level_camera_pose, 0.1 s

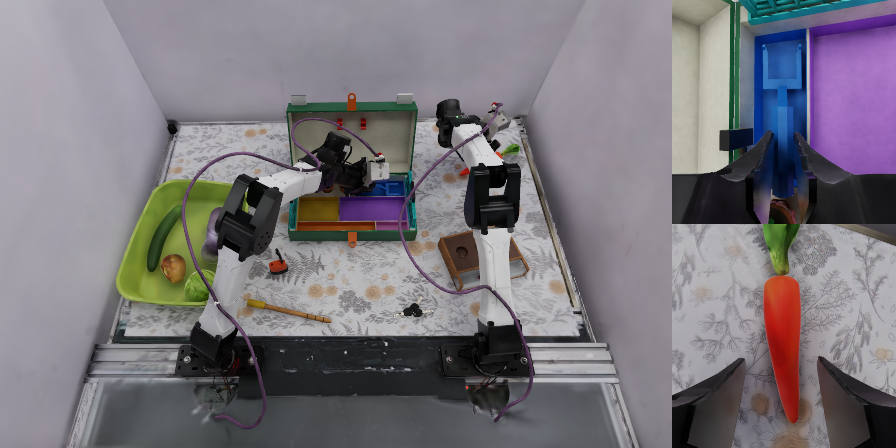R 391 915 775, 77 56 31, 36 1 -93, 56. L 73 917 673, 80 57 20, 0 33 -95, 16. Camera 972, -2 86 52, 100 3 0
R598729444577556531536501407056 L518729418580557520500533405016

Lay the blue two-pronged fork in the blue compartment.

R598729444577556531536501407057 L519730419580556520500534406000
